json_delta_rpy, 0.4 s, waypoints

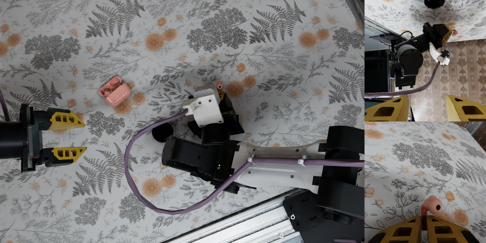R 293 -155 44, 82 -41 -40, -23 -87 43, 5. L 276 119 192, -21 -86 -47, 97 -25 3, 34. Camera 133 -6 762, 18 -8 -98, -36 -93 1

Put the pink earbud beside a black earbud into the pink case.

{"right": {"position": {"x": -23.4, "y": 34.5, "z": 42.6}, "rotation": {"roll": -21.8, "pitch": -5.5, "yaw": 10.8}, "grip": 0.00}, "left": {"position": {"x": -11.8, "y": -24.2, "z": -23.8}, "rotation": {"roll": 0.9, "pitch": 5.6, "yaw": -1.3}}}
